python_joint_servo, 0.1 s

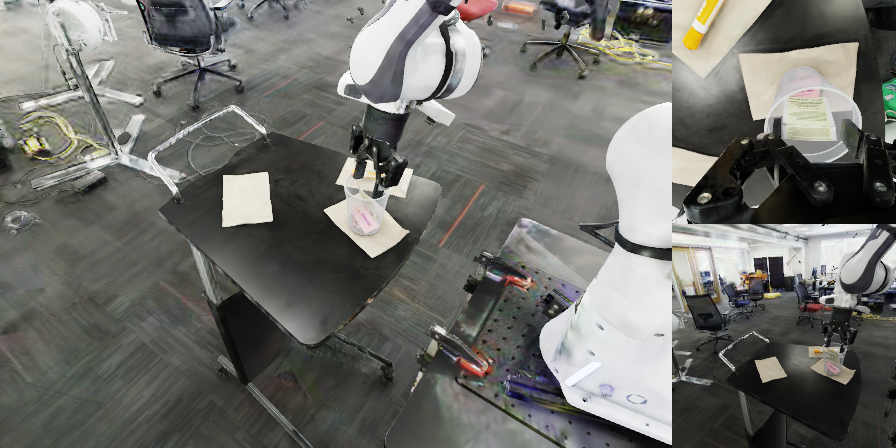R joints 60 3 -68 -149 26 151 -97, 446 -48 113, 8 16 -98, -91 42 0, 59. Camera 147 475 624, 40 -56 -72, -81 -58 0
arm.servo_j([1.047, 0.045, -1.188, -2.595, 0.455, 2.634, -1.698])
arm.gripper.move(0.059)

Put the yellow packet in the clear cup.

arm.servo_j([1.049, 0.056, -1.186, -2.585, 0.454, 2.616, -1.689])
arm.gripper.move(0.067)
